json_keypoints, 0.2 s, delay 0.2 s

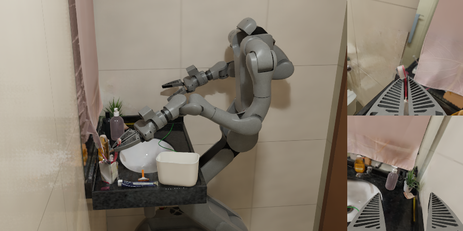R 362 -250 224, 93 3 -36, 14 -95 29, 119. L 618 321 165, 83 37 -40, 49 -83 25, 6. Camera 534 1786 836, -10 -93 -34, -99 10 0
{"right": {"points": [250.2, -253.8, 267.4, 352.1, -184.7, 203.5, 371.9, -316.0, 244.1]}, "left": {"points": [518.1, 276.5, 213.2, 624.7, 310.5, 168.0, 611.8, 332.3, 161.4]}}

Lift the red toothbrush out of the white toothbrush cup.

{"left": {"points": [501.2, 295.7, 273.6, 606.6, 332.2, 228.1, 596.7, 348.8, 223.0]}}
